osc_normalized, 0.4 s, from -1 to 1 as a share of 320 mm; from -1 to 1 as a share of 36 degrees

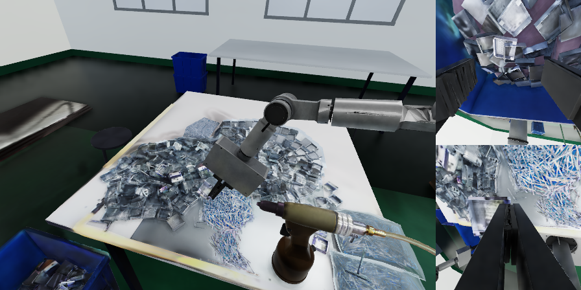R 647 -1 166, 8 41 -91, -41 -82 -41, 1. L 342 574 -71, -34 -23 -91, 81 -56 -16, 72. Base. Camera 251 -3 624, 81 -1 -59, 1 -100 3

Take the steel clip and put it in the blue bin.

[-0.174, 0.407, 0.241, 0.319, -0.215, 0.559, 1.00, 0.000, 0.000, 0.000, 0.000, 0.000, 0.000, -1.00, 0.000, 0.000, 0.001]
